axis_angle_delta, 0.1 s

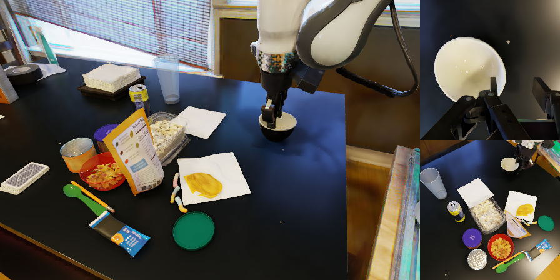R 419 -60 111, 0 -21 -98, -10 97 -21, 45. Camera 225 501 463, 48 -65 -59, -82 -58 -3

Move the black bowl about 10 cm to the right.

position: 0.3 -0.2 0.0; rotation: -0.36 -0.87 -0.35 1.1; gripper: 4.5
